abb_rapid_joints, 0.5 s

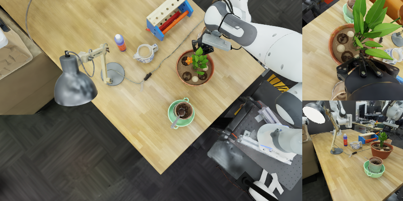R joints 9 42 -32 -99 54 107 11, 601 -75 129, -5 55 -83, 88 42 22, 0. Camera 578 331 1051, 6 -7 -100, -77 -64 0
MoveAbsJ [8.5,41.6,-31.6,-98.8,54.1,107.0,10.5], vmax, fine, tool0;
g_MoveTo 0.2;

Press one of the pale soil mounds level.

MoveAbsJ [7.7,44.0,-30.8,-97.7,55.3,107.8,7.7], vmax, fine, tool0;
g_MoveTo 0.0;
